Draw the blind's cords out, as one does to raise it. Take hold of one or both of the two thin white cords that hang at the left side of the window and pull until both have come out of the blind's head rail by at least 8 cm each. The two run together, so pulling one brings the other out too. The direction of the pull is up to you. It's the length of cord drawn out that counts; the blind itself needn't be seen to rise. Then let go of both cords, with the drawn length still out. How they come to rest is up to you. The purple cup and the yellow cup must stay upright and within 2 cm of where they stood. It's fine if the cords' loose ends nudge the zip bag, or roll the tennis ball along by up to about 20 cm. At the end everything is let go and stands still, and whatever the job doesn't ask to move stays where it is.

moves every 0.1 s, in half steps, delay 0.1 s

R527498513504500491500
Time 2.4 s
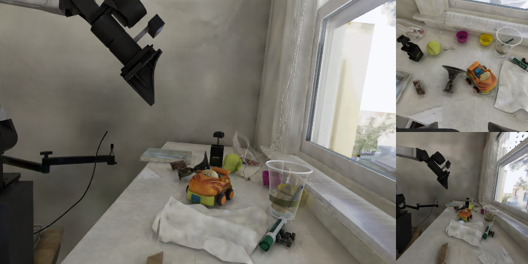C508 R472508403571568518524501403073

R556494524505498482500
R570504531506498480500
R544528524
R546542525501498498500
R558540528502500494500
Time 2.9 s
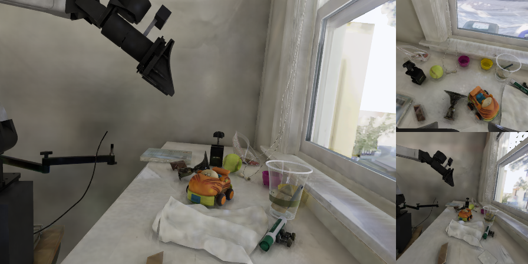C508 R484501407582552522525502403073

R569542533502500489500
R543558523
R543562518499500502500
R555556521500500496500
R570558528501500491500
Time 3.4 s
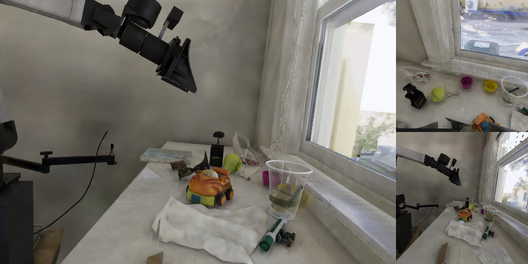C508 R497497413590536525526502404073

R544572521
R544574521498500503500
R557562522499500497500
R570560528501500491500
R550568522
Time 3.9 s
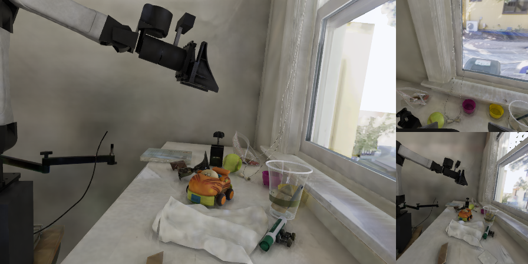C508 R509497418594522527527502404073

R551558524498500499500
R565538525502500489500
R580530530504500483500
R557538522500500493500
R558542525499500494500
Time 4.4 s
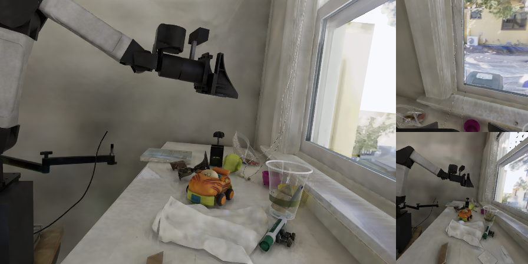C508 R524500423596508528528502404073

R568532527500500488500
R582528531502500482500
R559542523498500492500
R559550523497500493500
R570540528499498487500
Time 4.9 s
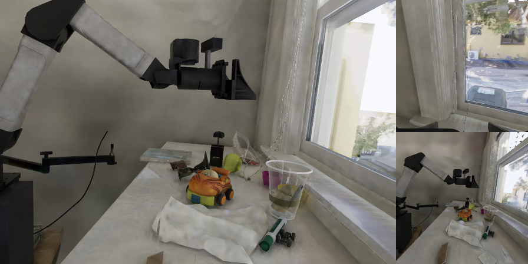C508 R537499428596494529529502404073

R584534532500498481500
R560548524498498492500
R560556524
R570546528494500501500
R578536531
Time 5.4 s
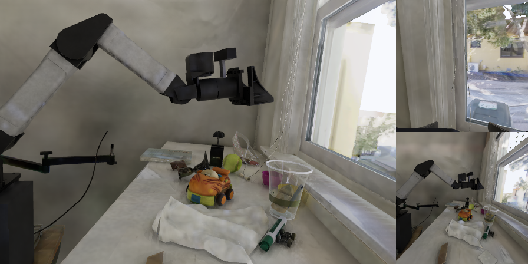C508 R549499432594482529529502404073

R560546524495500504500
R551556524494500506500
R549558524493498507500
R547558523495498508500
R539558520494500510500
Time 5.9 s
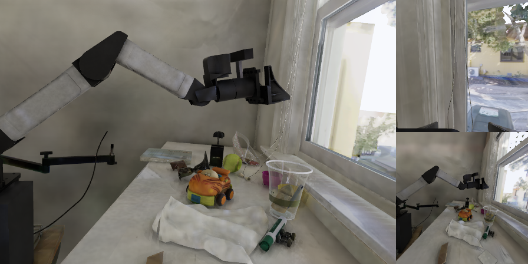C508 R562497436593478528529502404073

R534558517495500508500
R530558517495500508500
R526560515495498508500
R525564516494498510500
R526564515494498510500
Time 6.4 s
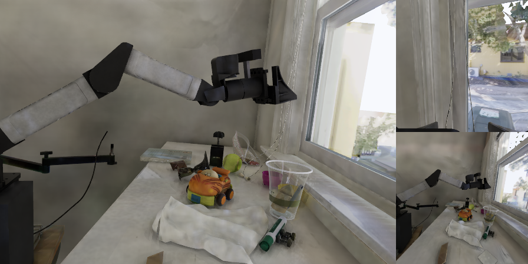C508 R567496438593478528529502404073

R526564515494500510500
R520564513495500508500
R514564511495500508500
R512566510494498510500
R510564511494498510500
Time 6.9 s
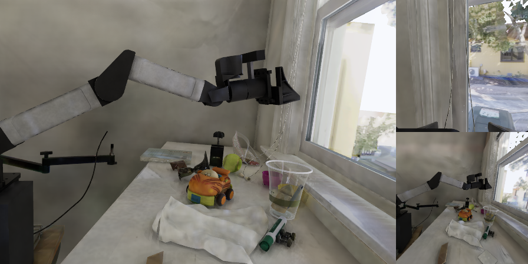C508 R570496438593478528529502404073

R511564509494500510500
R511564509494500510500
R509558508495500508500
R506540506496500507500
R501514503
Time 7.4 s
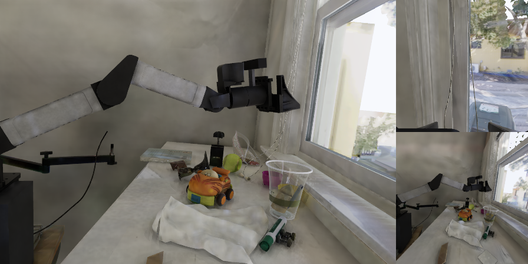C508 R571504439594482529530501404073

R498496499
R498490499
R498492499
R498492499
R498492499
R498492499
R498492499
R498492499
R498492499
R498494499
R498494499
R498494499
R498494499
R498496499
R498496499
R498496499
R498496499
R498496499500500500460
R498494499501500498460
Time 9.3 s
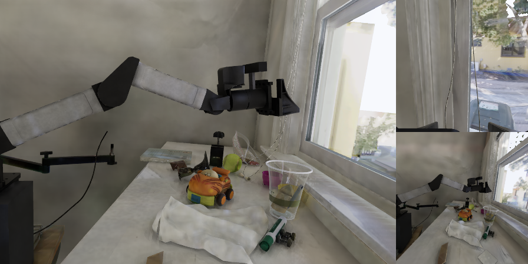C508 R571506440594483529530500404066

R498494499501500498460
R498494499501500498463
R498492499500500500485
R500490500
R500490500
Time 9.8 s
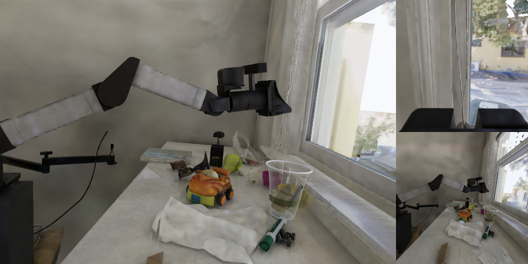C508 R571506440594483529530500404002

R500490500
R488518500498500506498
R477544499496500514498
R468572501493500519498
R469598504492498523498
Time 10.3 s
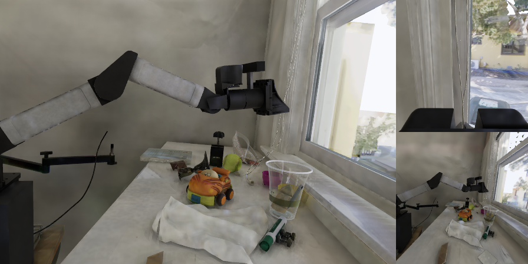C508 R568506439595486529530500404002

R470624507491498530498
R471648508487500535498
R480634509491500530498
R481632507491500530498
R479622503492500528498
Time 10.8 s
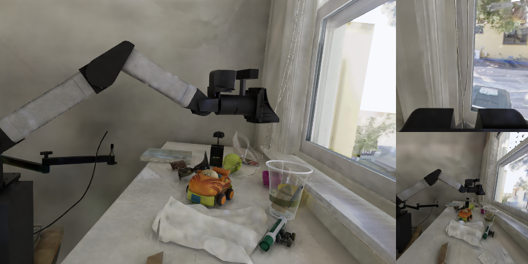C508 R562514439595495530530500405002

R478618500492500528498
R483600501492502523498
R484600502492502523498
R483602504492502523498
R483602501492500523498
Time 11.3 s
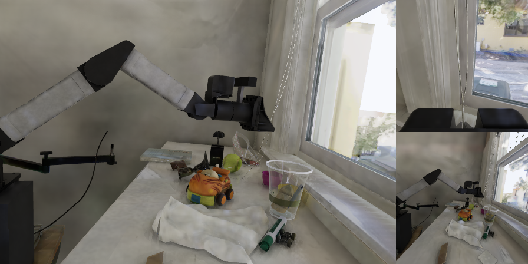C508 R560522439595503530530500405002

R483598501493500522498
R484592502493500522498
R484588502494500520498
R484586502493500519498
R484586502493500519498
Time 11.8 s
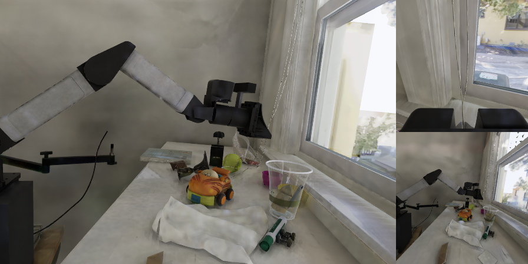C508 R558528439595508530530500405002

R486580503494500517498
R487574501495500516498
R489570502495500516498
R489568502496500514498
R489568502496500514498
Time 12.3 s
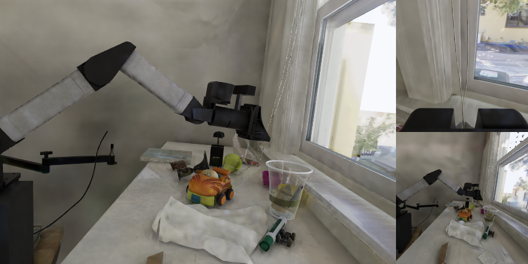C508 R557530439595510530530500405002

R489568502496500514498
R492560502497500512498
R496550502496500509498
R497542501497500508498
R500538500498502506498
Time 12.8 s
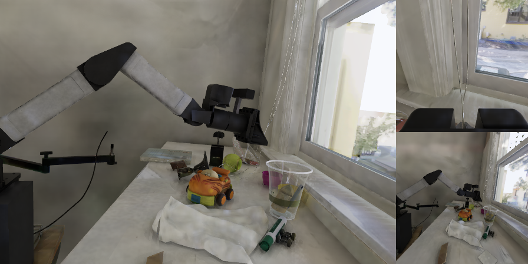C508 R556533440594514530531500405002

R500536500498500506498
R501534498498500506498
R501528498
R501516498
hold
